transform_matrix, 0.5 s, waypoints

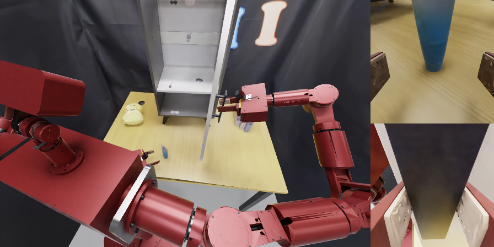R 403 -305 533, -7 93 -37, 100 8 0, 30. L 332 9 65, 74 -58 -34, -62 -79 0, 74. Base. Head 0 46. Camera -19 -312 903, 61 21 -76, 34 -94 1
right matrix: -0.031 0.997 -0.070 0.403 0.371 0.076 0.925 -0.305 0.928 0.003 -0.372 0.533; gripper: 0.030
left matrix: 0.271 -0.619 0.737 0.332 -0.212 -0.785 -0.582 0.009 0.939 0.001 -0.344 0.065; gripper: 0.074
base: 0.000 0.000 0.000
head: 0.000 0.802

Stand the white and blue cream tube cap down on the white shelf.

right matrix: -0.031 0.997 -0.070 0.403 0.371 0.077 0.925 -0.305 0.928 0.003 -0.372 0.533; gripper: 0.000
left matrix: 0.271 -0.621 0.736 0.385 -0.218 -0.784 -0.582 -0.036 0.938 -0.002 -0.348 0.035
